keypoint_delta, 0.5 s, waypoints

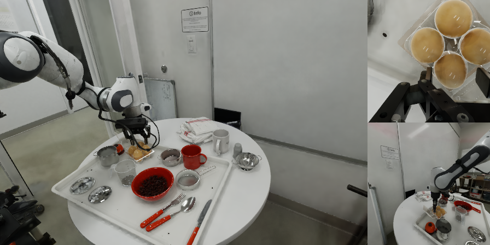R -273 534 845, 0 100 0, -100 0 2, 58. Camera 598, -4 46 89, 100 9 0

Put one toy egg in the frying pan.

R501501501505500501496500501
